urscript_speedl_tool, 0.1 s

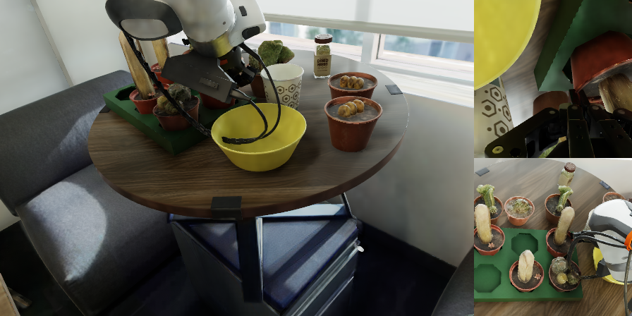R -39 297 678, 11 80 59, -84 -24 49, 4. Camera 379, -7 59 80, 99 11 0

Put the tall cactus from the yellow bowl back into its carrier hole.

speedl(in_tool([0.000, 0.000, 0.000, 0.00, 0.00, 0.00]), a=5)
rq_move(254)
